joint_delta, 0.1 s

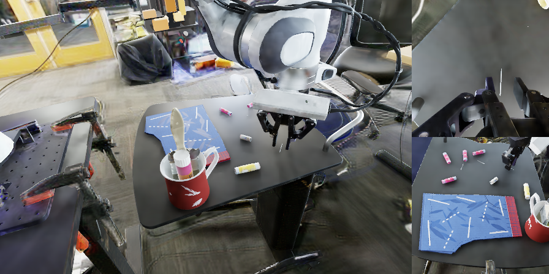R joints -26 60 23 -92 -36 145 -32, 649 -50 19, -1 0 -100, -74 67 1, 28. Camera 355 -441 414, 18 77 -61, 95 -30 -9

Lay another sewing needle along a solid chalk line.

R507519493518496509498499
